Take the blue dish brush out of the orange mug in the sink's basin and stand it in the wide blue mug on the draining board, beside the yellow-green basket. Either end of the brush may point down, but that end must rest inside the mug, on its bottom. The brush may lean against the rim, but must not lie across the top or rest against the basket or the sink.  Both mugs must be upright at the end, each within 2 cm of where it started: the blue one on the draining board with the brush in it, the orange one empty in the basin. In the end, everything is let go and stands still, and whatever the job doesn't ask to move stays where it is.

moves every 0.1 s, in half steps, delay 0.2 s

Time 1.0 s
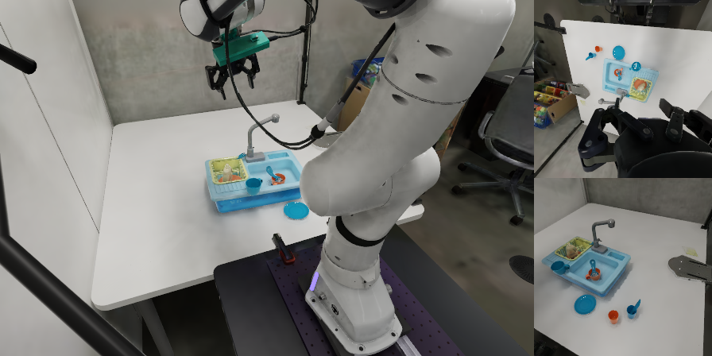C536 R482578460512597522412521456084e542490349

R532556532495484509494
R531560534497482508494
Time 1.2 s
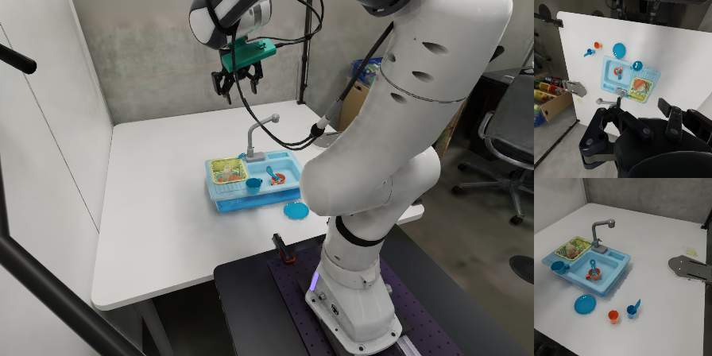C536 R484581462510597522414520453081e542490350

R535568540497478510494
R530554530497482508500
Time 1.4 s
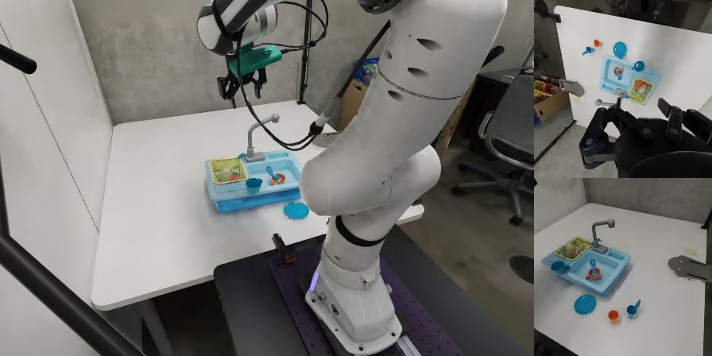C536 R487586465508597521415518450081e542490352

R532558532495482509495
R531560536497482508495
